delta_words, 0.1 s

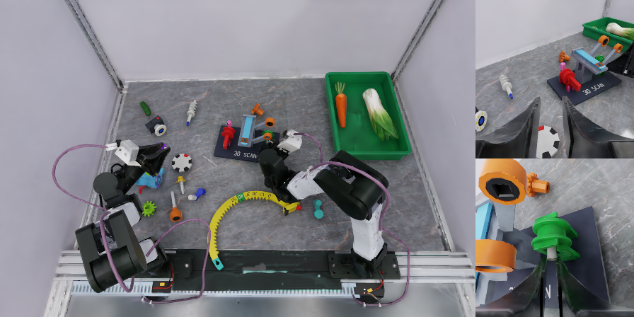R 63 885 536, 5 24 97, 85 50 -17, 9. L -250 744 450, 63 -15 76, 77 -1 -64, 23. Camera 948, -4 88 48, 100 4 0

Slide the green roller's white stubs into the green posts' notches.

R down 7 near 1 tipaway 0 close 9 L right 0 close 1
